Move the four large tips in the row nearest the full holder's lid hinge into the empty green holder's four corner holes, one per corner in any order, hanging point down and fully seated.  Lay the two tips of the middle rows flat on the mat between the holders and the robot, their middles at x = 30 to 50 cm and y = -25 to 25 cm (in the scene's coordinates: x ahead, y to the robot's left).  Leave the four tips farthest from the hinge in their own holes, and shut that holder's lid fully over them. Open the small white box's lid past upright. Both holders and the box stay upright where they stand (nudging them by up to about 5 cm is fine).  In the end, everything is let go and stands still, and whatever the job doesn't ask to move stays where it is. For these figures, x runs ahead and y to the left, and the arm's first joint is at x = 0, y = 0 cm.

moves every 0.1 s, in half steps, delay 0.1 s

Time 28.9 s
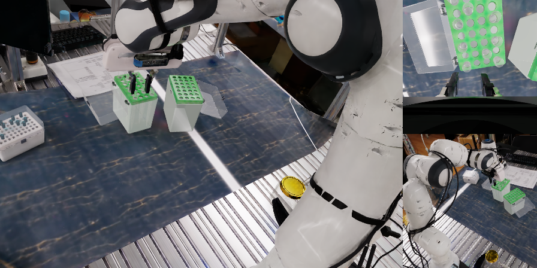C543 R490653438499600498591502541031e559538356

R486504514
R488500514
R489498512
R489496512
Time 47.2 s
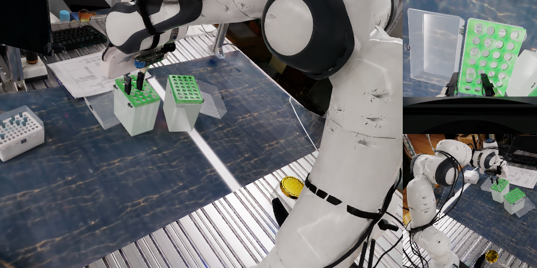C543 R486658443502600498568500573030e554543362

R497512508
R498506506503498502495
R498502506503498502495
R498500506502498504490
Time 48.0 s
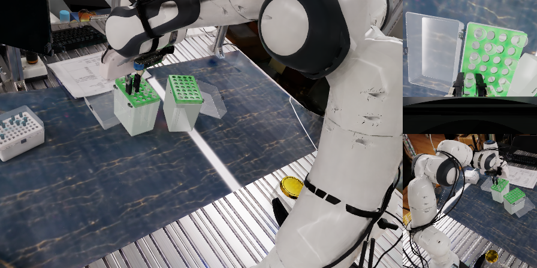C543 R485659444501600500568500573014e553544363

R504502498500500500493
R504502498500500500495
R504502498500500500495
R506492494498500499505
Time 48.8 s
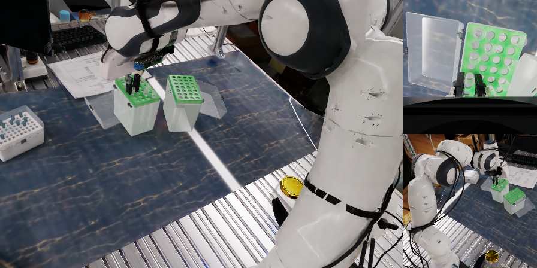C543 R485659444501600500568500573013e554543362

R506366492
R503358492
R502358494
R500364493
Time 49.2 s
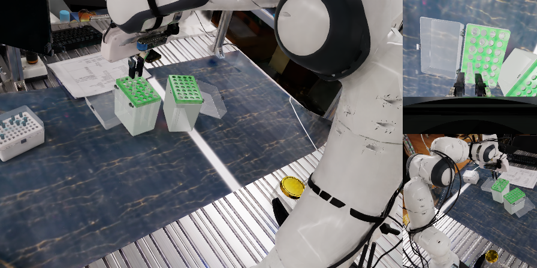C543 R486643445501600500569499573013e557540358

R499370494
R508376498
R519382501
R544404506496498502500
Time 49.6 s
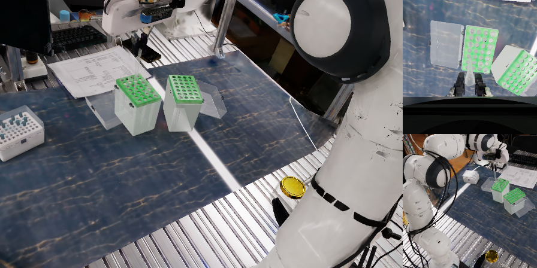C543 R486626445502600501569498572013e560537354

R565422510498500503500
R565444507
R575464500498502503500
R582480492496502502500
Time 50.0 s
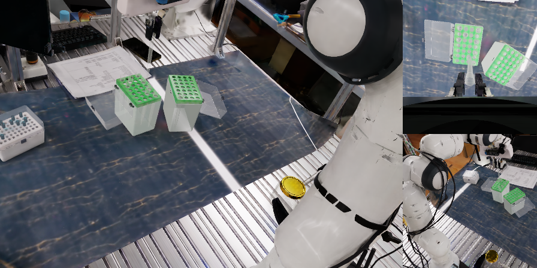C543 R494616450501600502570498571013e564535352

R590488488495504504500
R597490488495504504500
R598490491497506505500
R596490490498506506500
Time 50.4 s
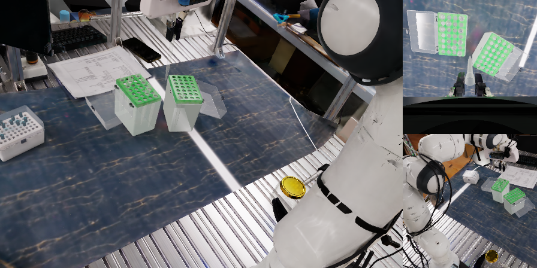C543 R508616452503600501573497569013e568533350

R563490485498504506500
R562494486498504506500
R559498487498502506500
R563500489498502506500
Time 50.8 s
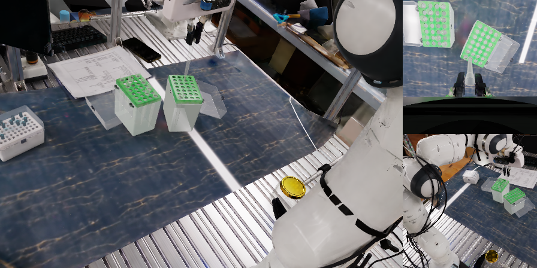C543 R520617453503600501576497565013e572532347

R551498488498502506500
R539504488498500506500
R526508486498500506500
R517512485498498506500
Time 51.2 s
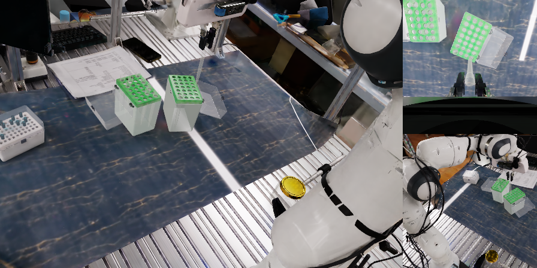C543 R529619454503600500577498563013e574531346

R516512484498498506500
R513508484498498506500
R509502487500498507500
R504500486500498507500
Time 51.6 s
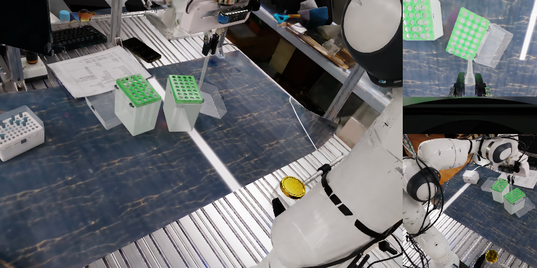C543 R532623454503600500578498563013e574531346

R502500487500496507500
R503502485498496506500
R500502486498496506500
R500496486498498506500
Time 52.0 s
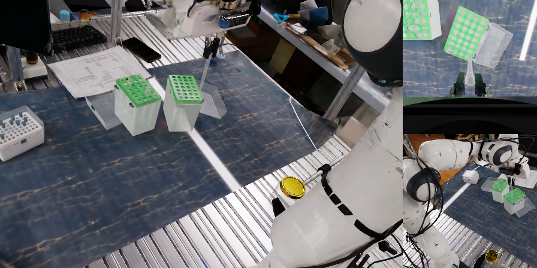C543 R533625454503600500578498563013e575531346

R499492487498498506500
R496488488498498506500
R495486489498498506500
R495486489498496506500
R495486489498496506500
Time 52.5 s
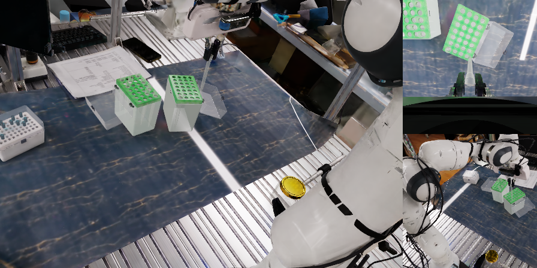C543 R533626454503600500578498563013e575531346

R495488489498498506500
R498488489
R499494490
R501498491
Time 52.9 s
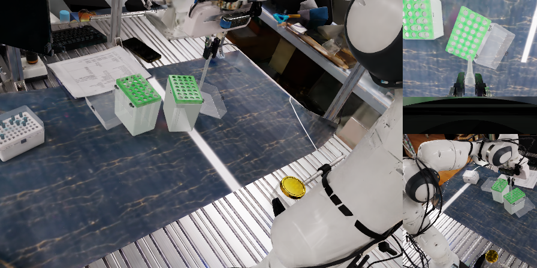C543 R532625454500600500577500564013e575531345

R502502494
R501502496
hold
hold
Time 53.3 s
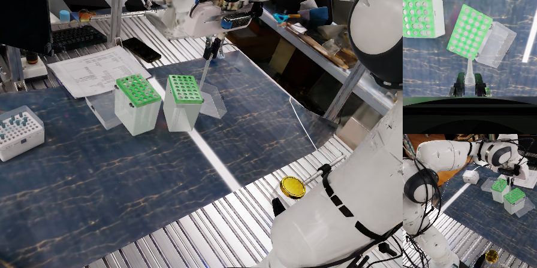C543 R533624452500600500577500564013e576531344

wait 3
R498506503
R499512504
R499518504
R499516504
R498514506
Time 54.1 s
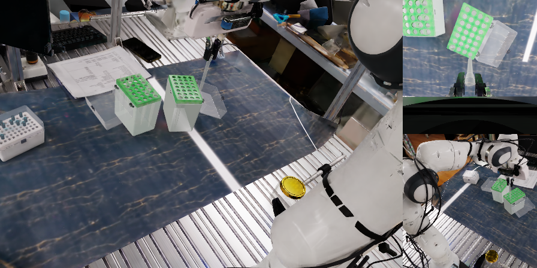C543 R533625452500600499577501564013e576531344

R497512508
R497510508
R496510509
R496508509
R497508508
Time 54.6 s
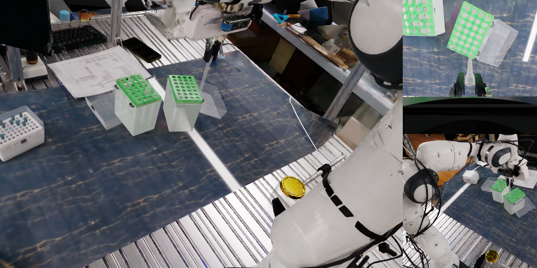C543 R533626452500600499577501564013e576531344

R497506508
R498504506
R499502504
hold
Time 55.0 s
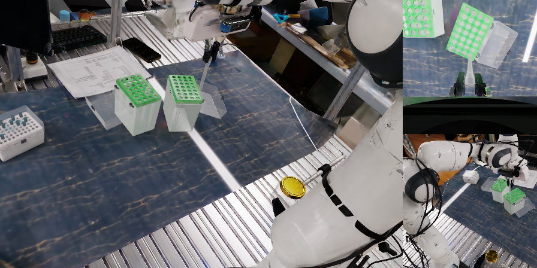C543 R533627452500600500577500564013e575531345

hold
hold
hold
hold
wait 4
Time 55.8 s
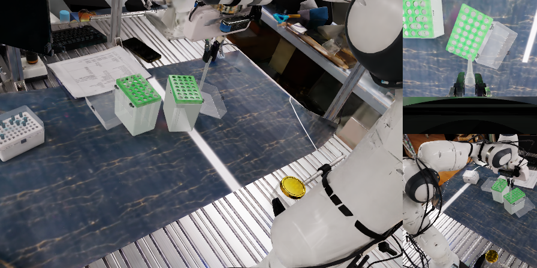C543 R533627453500600500577500564013e575531345

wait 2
R501504498
R501508498
R499514497
R501520496
R501520496
R499516497
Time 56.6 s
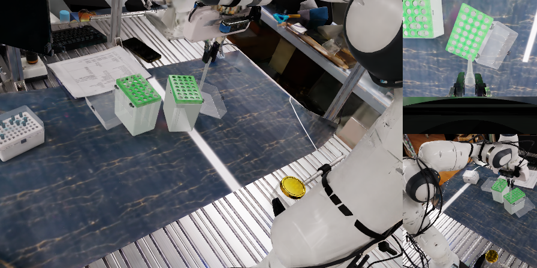C543 R533628453500600499577500564013e575531346

R499510497
R499506497
R499504497
R499504497
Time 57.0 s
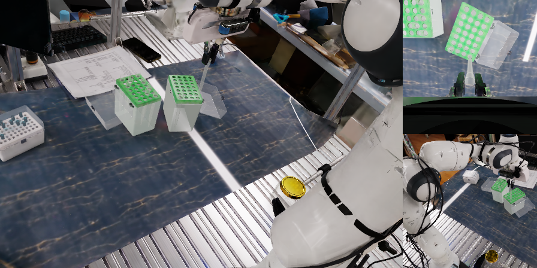C543 R533629453500600499577500564013e575531346

R501504496
R502506494
R502504494
R502502494
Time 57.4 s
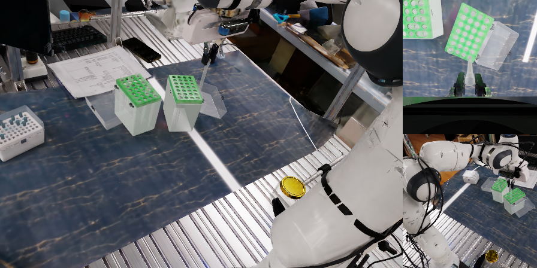C543 R533629453500600499577500564013e575531346

R501498496
R499496497
R501494498
R501494498
R500502500
R499512502503500499500
R499534502
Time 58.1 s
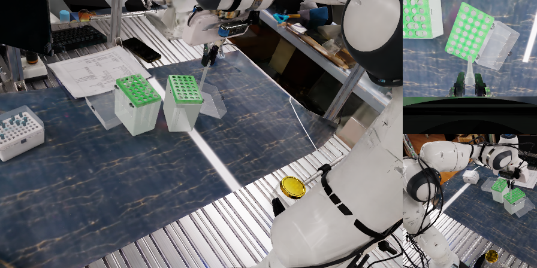C543 R533630453500600500577500564013e575531346

R499558502503500499500
R500580500
R501596503
R499602504
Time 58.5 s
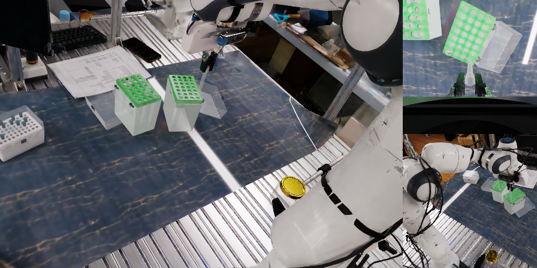C543 R533636452499600502577500564013e574532347

R497596508
R497582508
R497566508
R497554508
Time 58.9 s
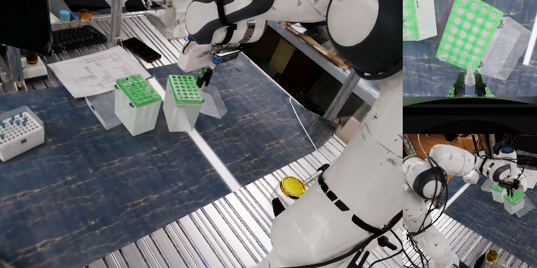C543 R533649452500600502577499564013e572533351

R498544506
R498538506
R499534504
R499530504
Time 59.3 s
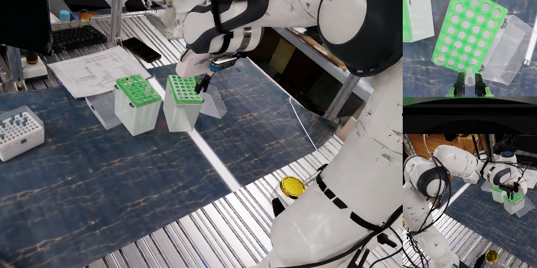C543 R533654452500600502577499564013e570534354

R498530503
R499530502
R499532502496500499500
R499526502496500499518
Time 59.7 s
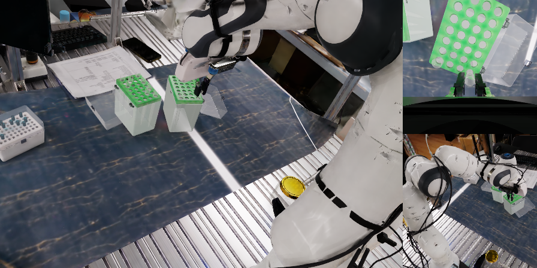C543 R533656452500600502577499563013e570535355

R499522504496498499518
R499518504498498499511
R498514506
R498512506
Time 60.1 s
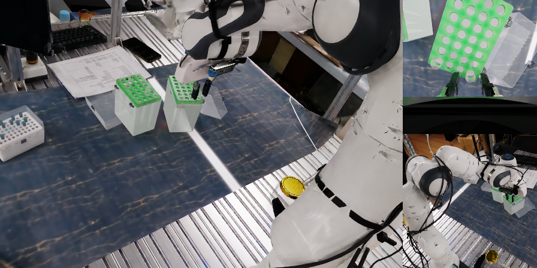C543 R533658452500600501577500563030e570535356

R498512506
R498512506
R498510506
R498506506
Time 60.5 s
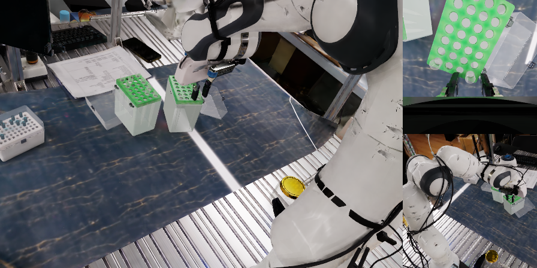C543 R533659452500600500577500564030e569535356

R498500506
R498496506
R498496506
R499496502
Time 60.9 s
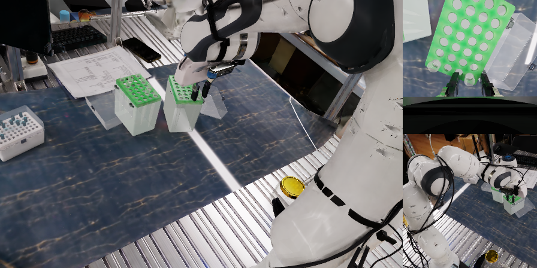C543 R533660452500600501577500564030e569536357

hold
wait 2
R499490497
R501478498
R489456498498504499500
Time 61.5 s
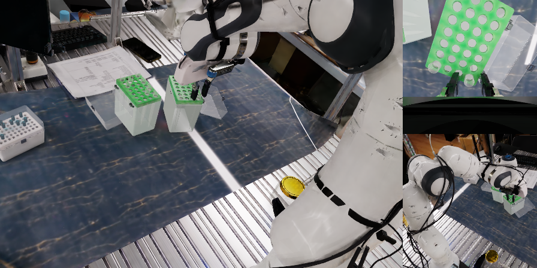C543 R533659453500600501577500564030e569536357

R481436497498506499500
R451438494500514500500
R428444488500522500500
R428460485502524501500
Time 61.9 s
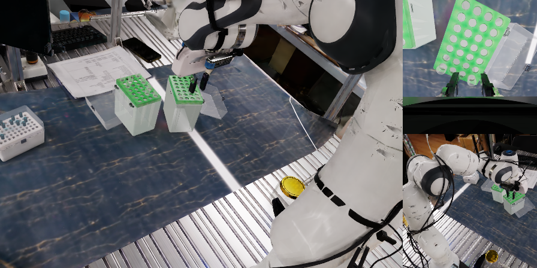C543 R529654454500600499578500562030e569536356

R419476484500526500500
R415486486501528498500
R412494491499530497500
R404498496499530497500
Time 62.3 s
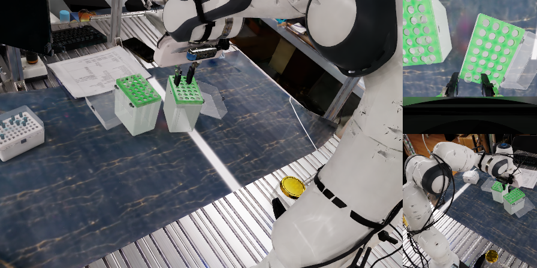C543 R517649452499600500584501554030e566536356

R402502499499532497500
R402504502499532497500
R402504502501532498500
R406504504501530498500
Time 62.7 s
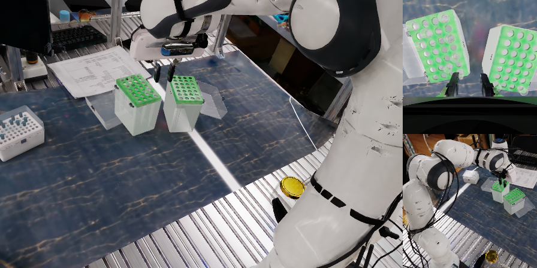C543 R503649451499600500591501542030e561538358

R413502504501528498500
R433502503499522497500
R445506504499520497500
R455510503499516497500
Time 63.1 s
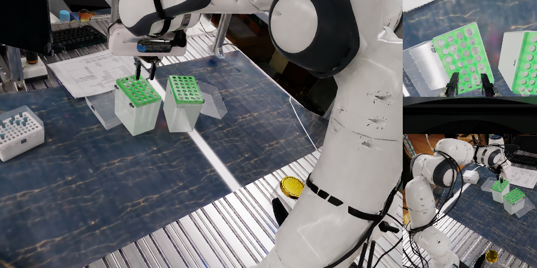C543 R491650451499600500595501532030e556542361

R462510503501516498500
R466510501501514498500
R468508500501512498500
R471506500501510498500
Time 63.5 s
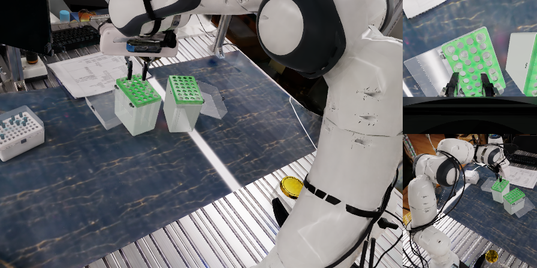C543 R486652451499600499596501528030e553544364

R478502500501510498500
R481504499501508498500
R484506499501508498500
R484510499501508498500
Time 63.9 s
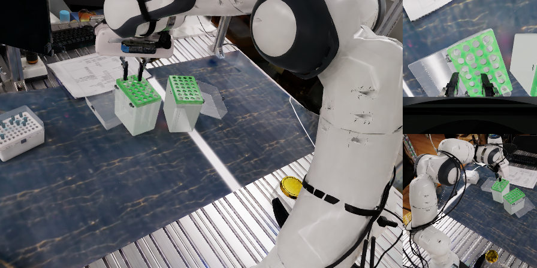C543 R483654451499600499596501527030e551545365

R484508499501508498500
R487504498501508498500
R488500499501506498500
R491498499501506498500
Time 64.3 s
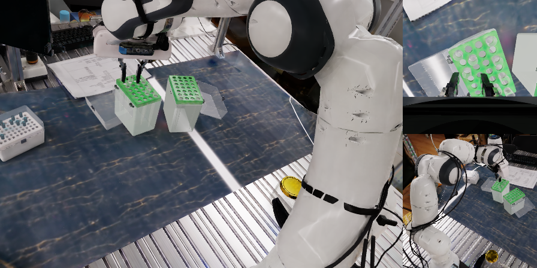C543 R482655451499600499597501526030e551546365

R493496500503506499500
R494496498501506498500
R494496498
hold
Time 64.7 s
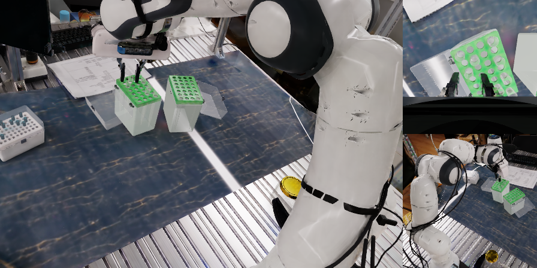C543 R481655451499600499597501525030e550546365

hold
R505502503
R505502503
R505502503
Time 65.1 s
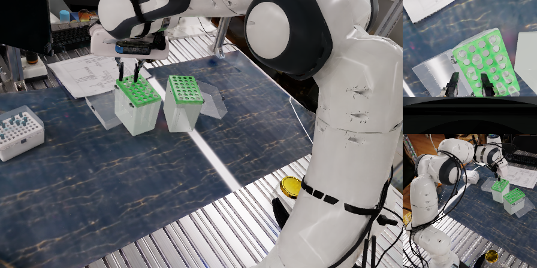C543 R481655451500600499597500523030e550547365

hold
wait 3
R499506497
R499512497
R501520498
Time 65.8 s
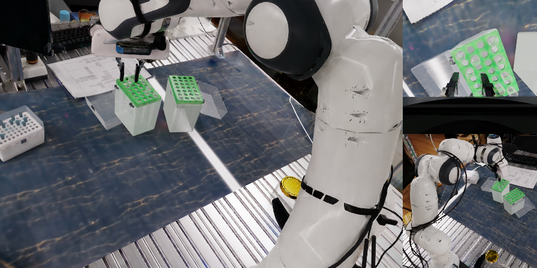C543 R481655451500600499597500523030e550547365

R501524498
R500526500
R499526502
R499518502
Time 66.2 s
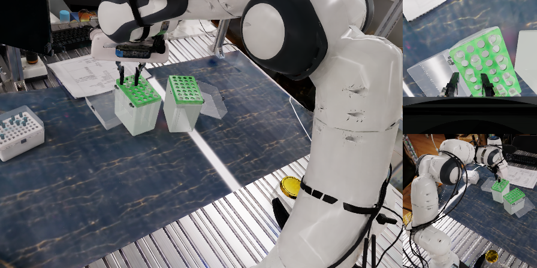C543 R481658450501600498597499523030e549548366

R499512502
R499506502503498502495
R499502502505498503495
R499502502505498503490
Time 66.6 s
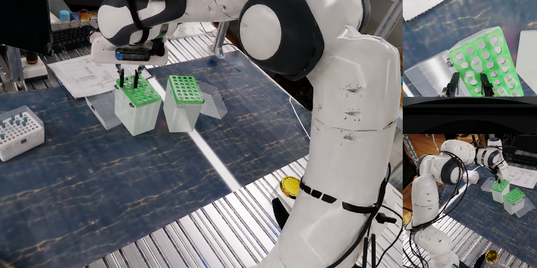C543 R481660451501600498597499523027e548548366

R501502498503498502490
R505504496502498501490
R506502494500498500491
R505500496500498500492
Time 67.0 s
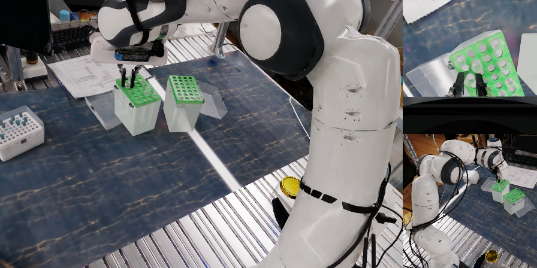C543 R480660451500600500597500523014e548548366

R505498496500498500493
R505498496500498500495
R505498496500498500495
R507488493499500497505
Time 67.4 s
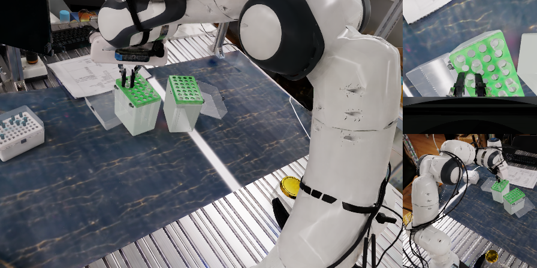C543 R480660451500600500597500524014e548548366

R508476491498500496500
R508444491
R508414491496500495500
R506386494
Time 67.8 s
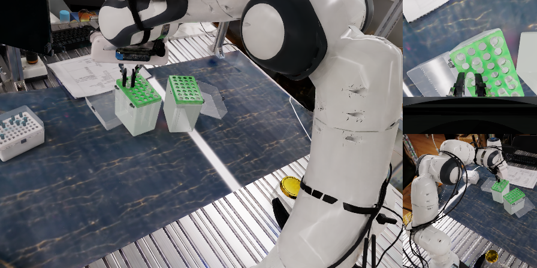C543 R481658450500600499597500524014e549547365

R503368499
R498364506
R496366509
R495372511
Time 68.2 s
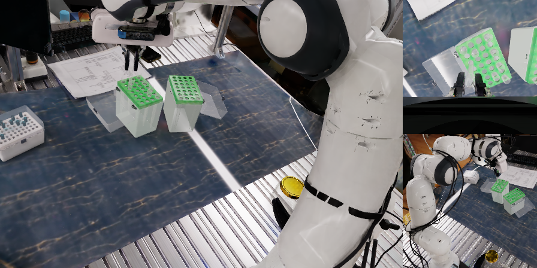C543 R482641449500600498597500524014e553543361

R494376513
R507382522
R520388531501498498500
R545414544503494499500
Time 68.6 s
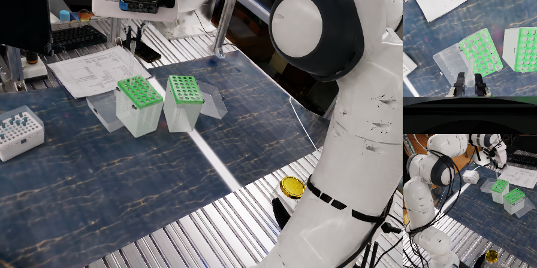C543 R482624450500600498597500524014e556540358

R566436556503488499500
R570456554501486498500
R576474551499482497500
R578484550499478497500
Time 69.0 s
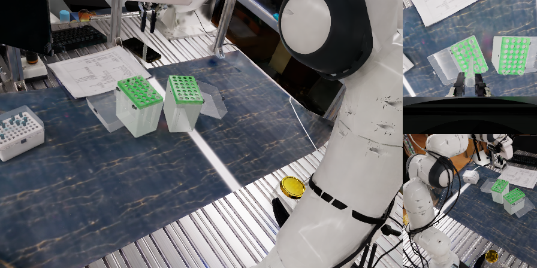C543 R490616456499600500596500529014e559539358

R580488549498474499500
R561490534498480499500
R564492533498478499500
R565494532498476499500
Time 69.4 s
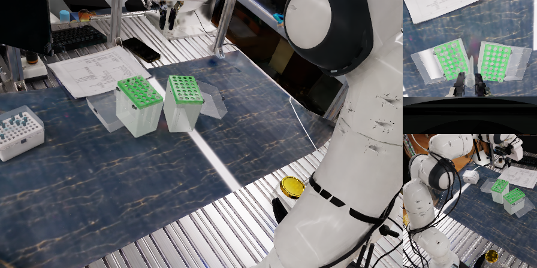C543 R502615464500600500592500540014e561539360

R575494536498472499500
R560494528500480500500
R564496533500480500500
R564500533500478500500
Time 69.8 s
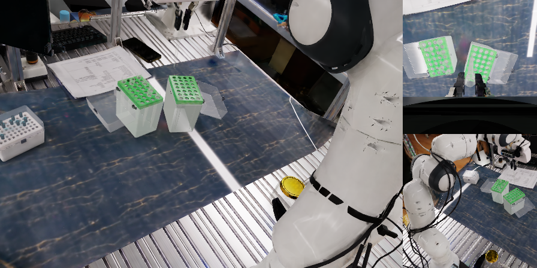C543 R512616468501600500586499551014e564539361

R563502535499476502500
R552500530501482503500
R538510526501488503500
R524518521501492503500
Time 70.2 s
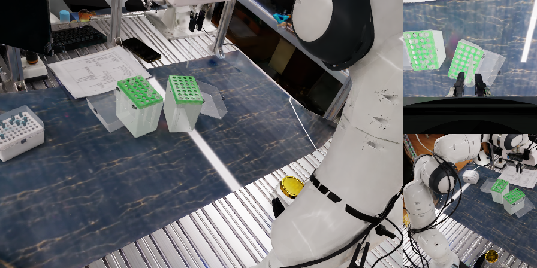C543 R521617473501600500580499560014e566539362

R516522516501492503500
R513522516499494502500
R511518517
R508512517
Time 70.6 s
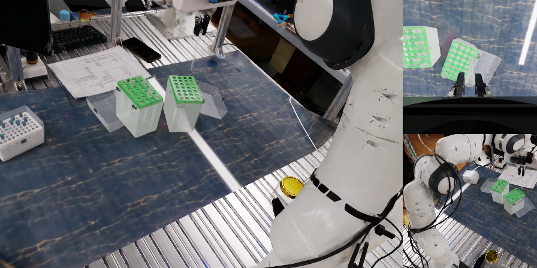C543 R525621474501600500578499563014e566539362

R505514518
R502516518
R501518517
R501518517
